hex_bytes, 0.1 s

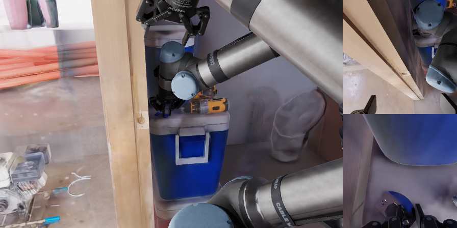R -29 442 1090, -9 86 49, 98 0 17, 22. L -18 106 706, -30 78 54, 95 26 16, 88. Camera 455, -1 38 92, 100 2 0

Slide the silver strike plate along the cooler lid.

7F78167FB8717FE733C5B800800800800800800000
